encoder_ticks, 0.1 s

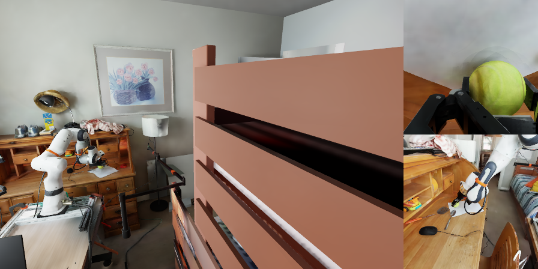R joints -26 47 8 -110 -8 191 -6, 700 -195 32, 54 -7 -84, 14 99 0, 64. Camera -1668 -699 1016, 92 -27 -28, -28 -96 0
1755,2585,2144,792,1953,4216,1980,64

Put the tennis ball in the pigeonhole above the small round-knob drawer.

1771,2502,2136,722,1959,4202,1996,24
